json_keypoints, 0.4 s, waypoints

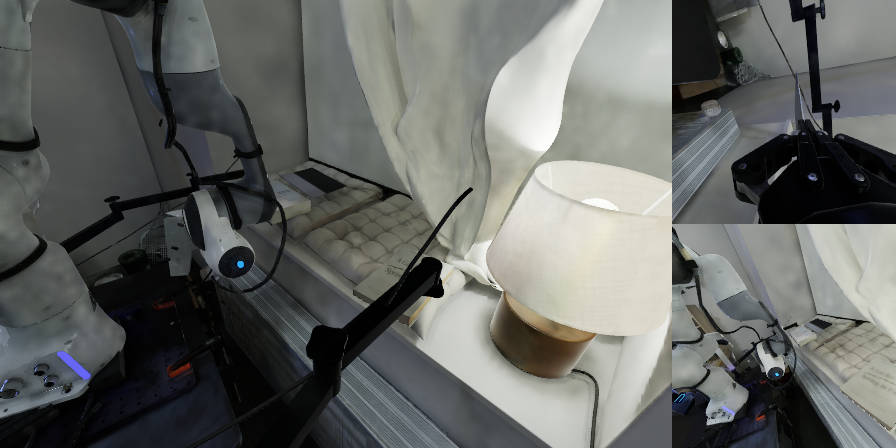R 277 260 98, -4 98 -22, 18 22 96, 2. Camera 205 -550 537, 47 71 -52, 84 -55 0
{"arm": {"points": [281.4, 143.1, 124.4, 275.0, 257.7, 87.6, 279.1, 262.6, 109.2]}}

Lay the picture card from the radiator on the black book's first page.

{"arm": {"points": [289.0, 103.5, 175.2, 311.7, 218.9, 149.7, 313.9, 221.1, 169.5]}}
